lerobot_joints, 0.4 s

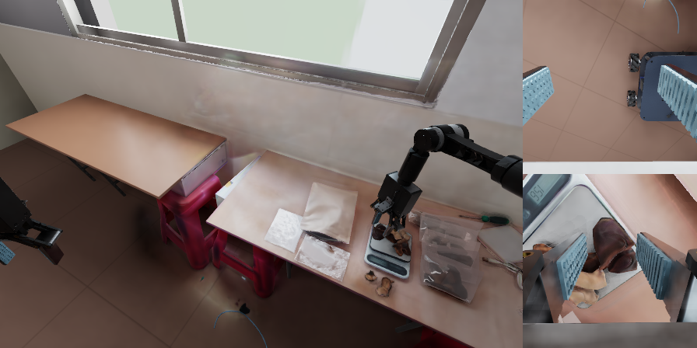R joints -12 62 -39 88 79 -101, 615 -405 78, -1 0 -100, 93 38 -1, 44. L joints -22 6 -110 80 -111 152, 364 445 315, -3 1 -100, 1 -100 -1, 84. Torso joints 135. Base. Camera 107 4 764, 75 -1 -66, -1 -100 0
{"right_j1.pos": -11.6, "right_j2.pos": 61.9, "right_j3.pos": -39.1, "right_j4.pos": 87.6, "right_j5.pos": 79.0, "right_j6.pos": -101.0, "right_grip.pos": 52, "left_j1.pos": -21.9, "left_j2.pos": 6.0, "left_j3.pos": -110.1, "left_j4.pos": 79.9, "left_j5.pos": -111.3, "left_j6.pos": 151.7, "left_grip.pos": 100, "t1.pos": 135.0, "forward.pos": 0.0, "left.pos": 0.0, "turn_left.pos": 0.0}

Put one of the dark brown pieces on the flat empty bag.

{"right_j1.pos": -12.2, "right_j2.pos": 61.9, "right_j3.pos": -38.7, "right_j4.pos": 87.6, "right_j5.pos": 78.2, "right_j6.pos": -101.6, "right_grip.pos": 68, "left_j1.pos": -21.9, "left_j2.pos": 6.0, "left_j3.pos": -110.1, "left_j4.pos": 79.9, "left_j5.pos": -111.3, "left_j6.pos": 151.7, "left_grip.pos": 100, "t1.pos": 135.0, "forward.pos": -0.1, "left.pos": 0.0, "turn_left.pos": 0.0}
